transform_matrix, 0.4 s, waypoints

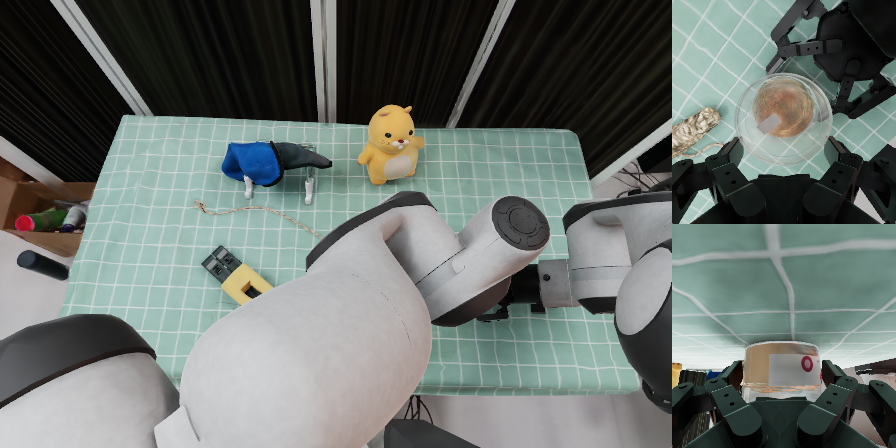R 384 -259 28, 6 87 -49, -100 6 -1, 82. L 368 -215 104, 0 0 -100, -76 -65 -1, 83. Camera 199 -15 845, 36 1 -93, 2 -100 0
right matrix: -0.019 -0.998 0.059 0.384 -0.493 0.061 0.868 -0.259 -0.870 -0.012 -0.493 0.028; gripper: 0.082
left matrix: 0.650 -0.760 0.004 0.368 -0.760 -0.650 0.004 -0.215 0.000 -0.006 -1.000 0.104; gripper: 0.083

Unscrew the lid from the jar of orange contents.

right matrix: -0.022 -0.999 0.048 0.384 -0.495 0.053 0.867 -0.259 -0.869 -0.005 -0.495 0.026; gripper: 0.085
left matrix: 0.642 -0.764 -0.067 0.369 -0.759 -0.621 -0.196 -0.216 0.108 0.177 -0.978 0.121; gripper: 0.055
